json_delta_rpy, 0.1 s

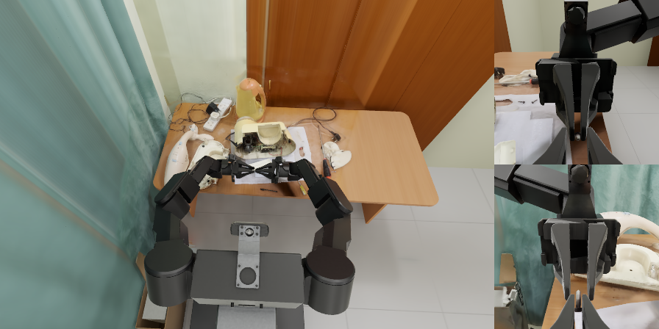R 518 -22 128, -1 100 -1, 100 1 0, 5. L 519 4 132, 0 -100 1, -100 0 0, 15. Camera -139 -5 1194, 54 3 -84, 4 -100 0

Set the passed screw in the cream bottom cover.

{"right": {"grip": 0.01}, "left": {"position": {"x": 0.3, "y": -0.1, "z": 0.7}, "grip": 0.05}}
